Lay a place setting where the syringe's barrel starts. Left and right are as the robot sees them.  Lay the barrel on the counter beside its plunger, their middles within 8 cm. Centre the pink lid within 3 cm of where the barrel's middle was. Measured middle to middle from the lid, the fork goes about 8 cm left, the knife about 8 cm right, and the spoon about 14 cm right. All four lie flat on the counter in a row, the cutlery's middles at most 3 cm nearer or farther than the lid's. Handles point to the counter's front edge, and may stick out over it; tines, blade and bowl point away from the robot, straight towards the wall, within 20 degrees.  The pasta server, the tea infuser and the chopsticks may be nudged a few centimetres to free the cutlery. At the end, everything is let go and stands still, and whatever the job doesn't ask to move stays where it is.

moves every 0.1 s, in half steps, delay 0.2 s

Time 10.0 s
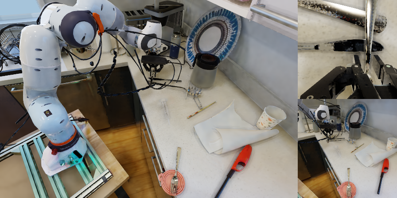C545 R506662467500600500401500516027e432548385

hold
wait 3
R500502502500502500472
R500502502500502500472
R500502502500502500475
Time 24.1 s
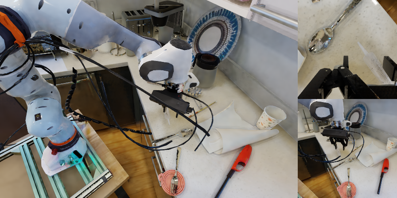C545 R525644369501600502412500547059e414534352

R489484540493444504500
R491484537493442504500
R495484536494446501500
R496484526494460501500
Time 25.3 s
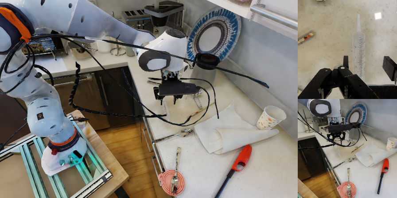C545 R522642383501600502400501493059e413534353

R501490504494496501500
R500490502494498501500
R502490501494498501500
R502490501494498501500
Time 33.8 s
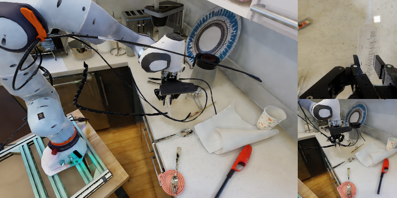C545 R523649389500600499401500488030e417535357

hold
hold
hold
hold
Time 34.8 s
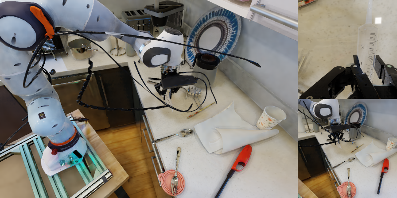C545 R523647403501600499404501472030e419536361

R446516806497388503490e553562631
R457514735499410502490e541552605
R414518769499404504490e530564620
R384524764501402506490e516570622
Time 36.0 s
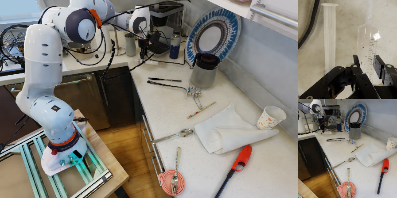C545 R491651494502600499480499402030e426553397

R502500501503496505490
R500502502501496506490
hold
hold
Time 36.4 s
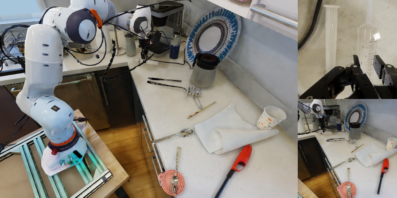C545 R492651494501600499482500402030e427554398

hold
hold
hold
hold
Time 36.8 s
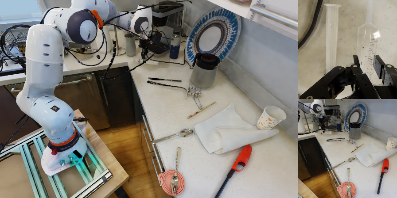C545 R492651494499600500484500401030e427554398

hold
R497512503500508498490
R493524506500516498490
R493538506500516498490
R495546505501512498490
R498546507501508498490
R499542504503508497490
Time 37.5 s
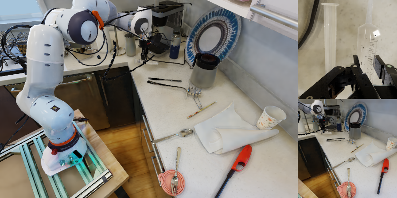C545 R491654495499600499480498402030e428555399

R499532502503508497490
R500526500503506495490
R500518500503506495490
R500516498503506495490
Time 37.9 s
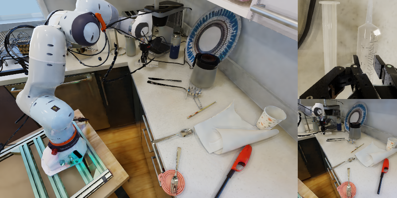C545 R491660495498600498479498402030e429557401

R498512499503506495490
R498512499503506495490
R498510499503506495516
R498508499503506495516
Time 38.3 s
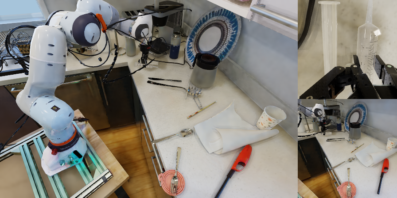C545 R492661495498600499479498402030e429558401

R498508499503506495516
R498506499503506495510
R497506495
R496500493
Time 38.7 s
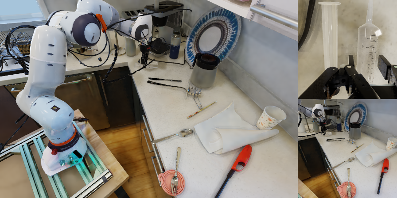C545 R492662496499600499478499402045e429558401

R498496492
R498492492
R500490494
R501492496
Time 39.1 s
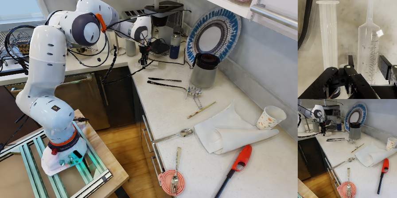C545 R491663496500600500476500403046e428557401

hold
hold
R502484500
R502466500
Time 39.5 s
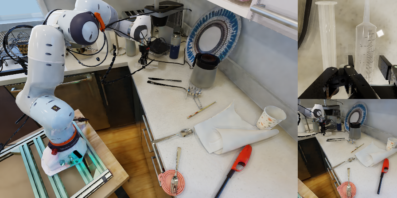C545 R491661495500600501476501403046e428556400

R503432497
R506402492
R529410474497498503482
R549430457497496503482
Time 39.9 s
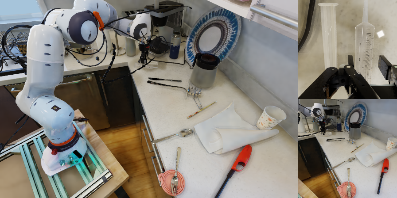C545 R491657495501600501476501403046e427555399

R567458444497494503484
R577484438497490503494
R579498437497488503500
R575504438497488505500
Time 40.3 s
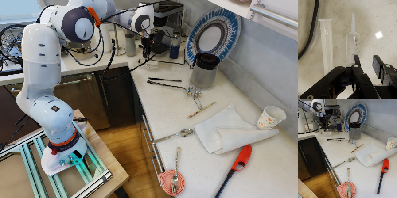C545 R499646488502600501476501403027e427551394

R551504456497490505500
R549504457499490504500
R551504455499490504500
R561506446499488504500
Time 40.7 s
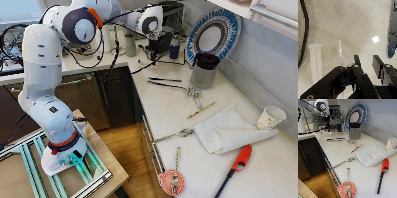C545 R509646480502600500478501402027e430551392

R549506457499490504500
R553506456500490506500
R552506458501490506500
R552506460501490506500
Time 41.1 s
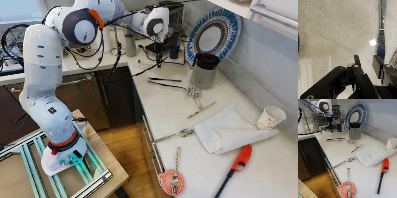C545 R517646472503600499480500402027e432551390

R549508465501490506500
R543508473501492506500
R535508483501492506500
R529508491502492508500
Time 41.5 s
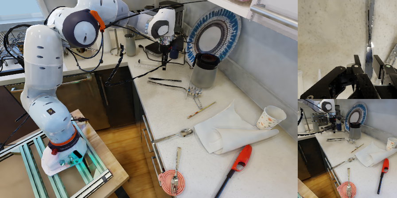C545 R525646464503600499483499402027e434551388

R526508498502494508500
R523508501502494508500
R523506502502494508500
R523506502503494505500
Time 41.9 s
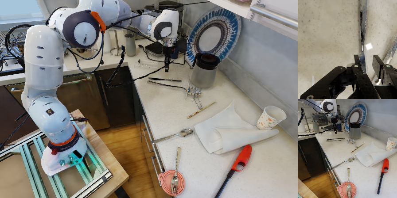C545 R528646460503600499484499401027e436551387

R523504502503494505500
R522504505503494505500
R517504510504494507500
R514504513504494507500
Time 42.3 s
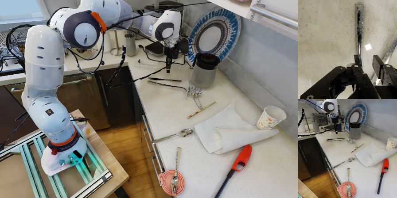C545 R530647458503600498484499401027e436552387

R512506516504496507500
R510506516501496506500
R510506516501496506500
R512504516501496506500
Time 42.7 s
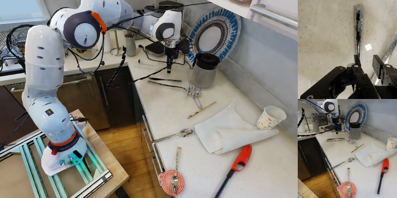C545 R531647458502600499484499401027e437552387

R512498514
R509494510
R504492507
R499492504
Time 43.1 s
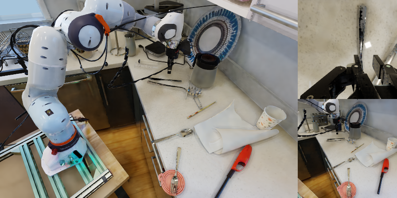C545 R532648459500600499486499401027e439554389

R496494501
R496498499
R495500497
R495500497
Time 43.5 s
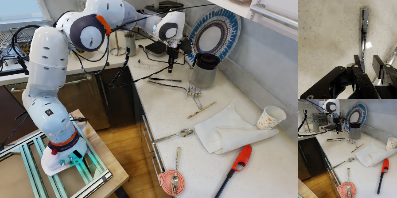C545 R533647460500600499486499401027e439555389

R495500497
R495500497
R497500495
R497500495
R497500495
R495500497
R495500497
R495498497
R498498499
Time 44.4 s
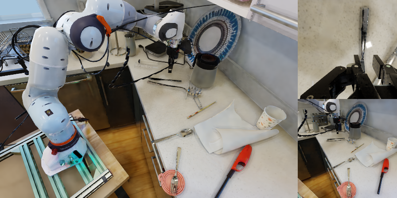C545 R533647460499600500486499401027e440555389

R498496499
hold
hold
hold
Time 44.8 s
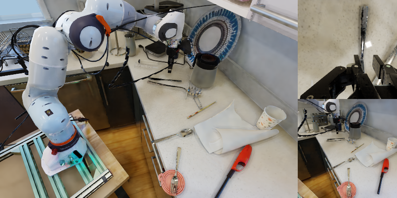C545 R532647459499600500486499401027e439554389

hold
R504502501
R504502501
R504522499
R503540495
R502556493500498498500
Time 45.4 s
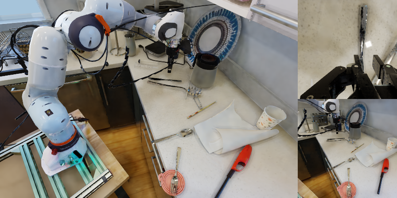C545 R532647459499600500486499401027e439554388

R503562495
R503550497
R506546500
R509540504
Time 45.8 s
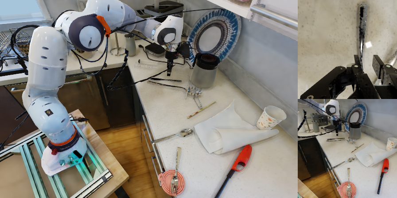C545 R531653458499600499486499401027e439554388

R509532504
R512530505
R512528505
R512526505
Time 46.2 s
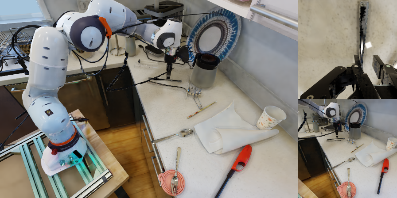C545 R530658458499600499486499401027e440555389

R512528505
R512528505
R510528506
R510524506
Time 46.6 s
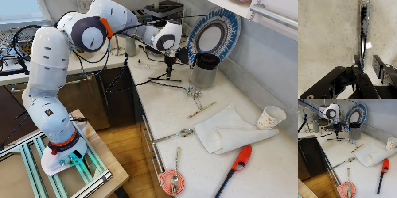C545 R531661458500600499486499401027e440556390

R510518506
R512514505
R512510505
R512510505
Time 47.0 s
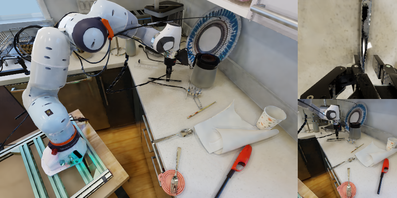C545 R530663458500600499486499401027e440556390

R509508504
R509506504
R509502504
R507500504
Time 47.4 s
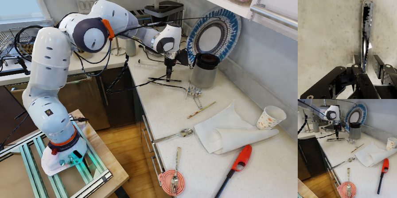C545 R531664458500600499487499401027e441557390

R507498502
R503498503
hold
hold
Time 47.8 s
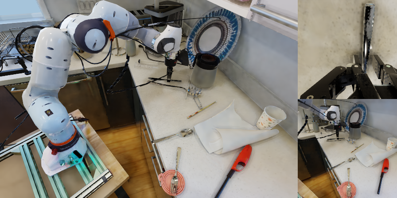C545 R532664458500600499487499401027e441557391

hold
R496500499
R496500499
R496498499
R497498497
R497498497
hold
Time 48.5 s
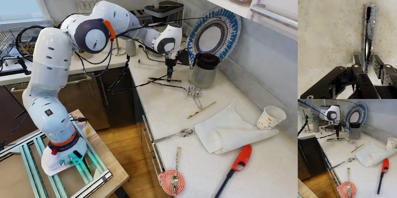C545 R532664459500600500487500401027e442558391

hold
hold
hold
R500498500500500500472
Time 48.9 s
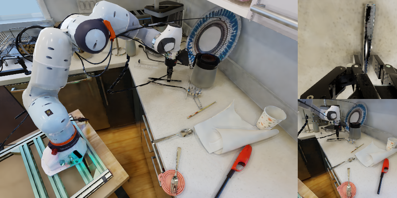C545 R532664458500600499487499401027e442558391

R500498498500500500472
R500500498500500500475
R500500498500500500485
R500500500502500500488
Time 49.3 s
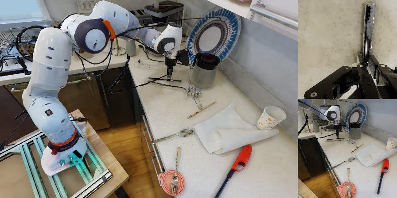C545 R532664458500600499487499401013e442558391

R500500500502500500488
R500500500500500500488
hold
hold
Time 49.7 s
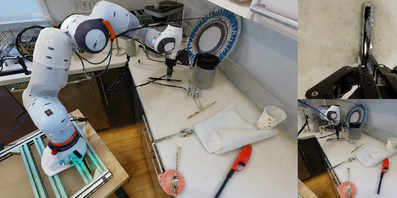C545 R532664458500600500487500401011e441557391

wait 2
R500488498
R500476498
R500454498
R498432499
R500416498
R499408496
R499432494
R500460494
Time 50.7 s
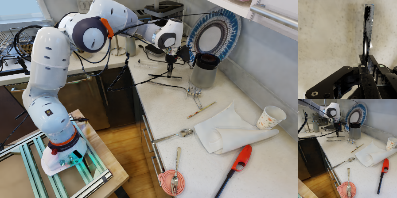C545 R532656459499600500488500401011e440556390

R500484492
R502498493
R502500493
R502500493
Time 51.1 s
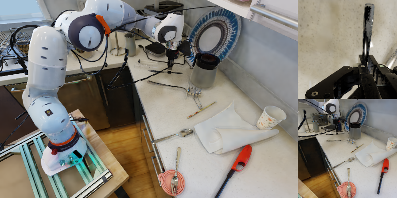C545 R532649459499600501488501401011e439554388

R503500495
R503500495
hold
hold
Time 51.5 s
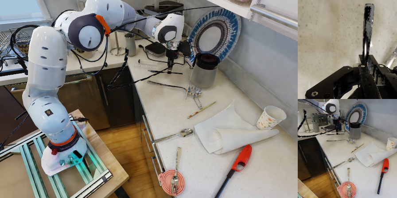C545 R532650458499600500488500401011e439554388

hold
hold
hold
R495500472500506500490
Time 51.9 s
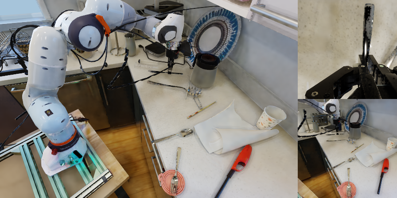C545 R532650458500600500488500401011e439554388

R490500443500510500490
R488500441500508500490
R480498429502522500490
R475494426503534497490
R473494426505544497490
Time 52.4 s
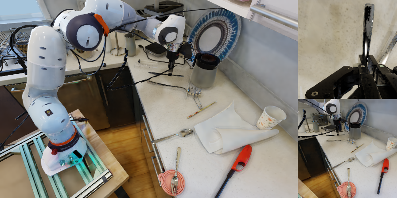C545 R532650452499600498484498401011e438553386

R472494431505550497490
R472496435505552497490
R473496441505554497490
R474498445505554497490
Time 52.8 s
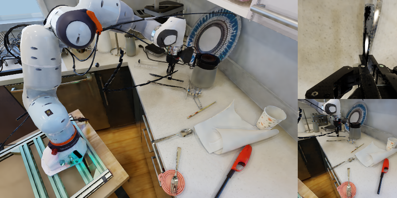C545 R531650442499600497463497407011e435548382

R474498447505554497490
R474498447505554497490
R474498447505556495490
R475498449505556495490
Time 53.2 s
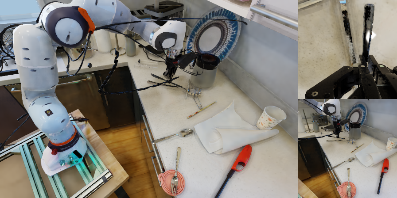C545 R529650434498600497439497420011e432545378

R477498448505554495490
R476498446505554495490
R478496446505554495490
R478496446503554495490
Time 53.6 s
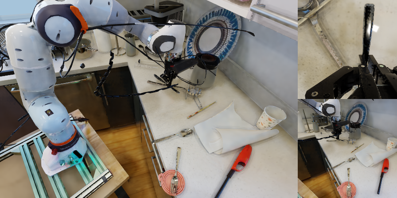C545 R528650426498600498420497441011e429542374

R476496446503554495490
R477496448503554495490
R479498448505554495490
R479498448505554495490
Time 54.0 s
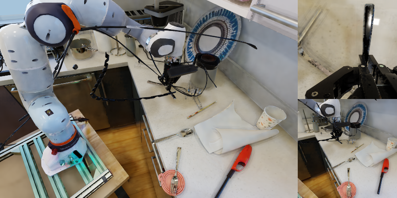C545 R526650418498600498406497465011e427540371

R478498446505554495490
R478496446502554493490
R481496447502554493490
R481496447502554493490
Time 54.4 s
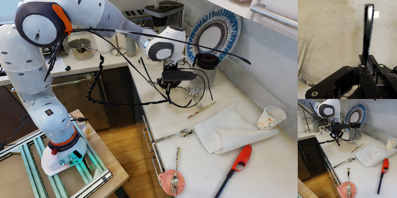C545 R525650409497600498400497496011e424538366

R481496447505554495490
R480496445505554495490
R482496445505554495490
R482496445504554493490
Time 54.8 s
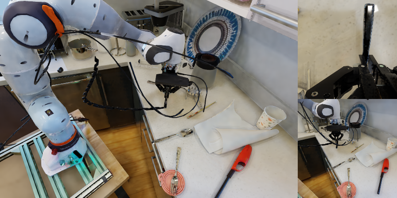C545 R523650402497600498402498520011e421537363

R482498445502554493490
R483498447502554493490
R483498447502554493490
R483496447504554493490
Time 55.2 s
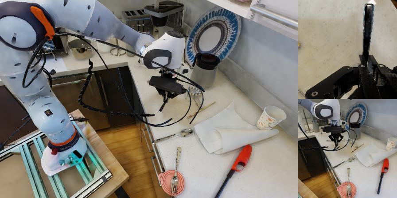C545 R522650394497600498411499546011e419536359

R483496447504552493490
R483496447504552493490
R483496447502554493490
R483498447503554495490
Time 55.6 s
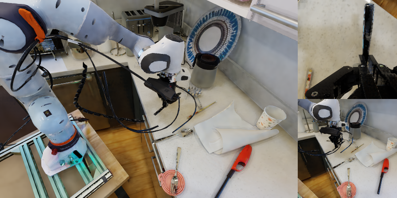C545 R520650386497600498427500569011e417535356

R483498447503554495490
R483498438502554493490
R481500431502554493490
R479516425502542493490
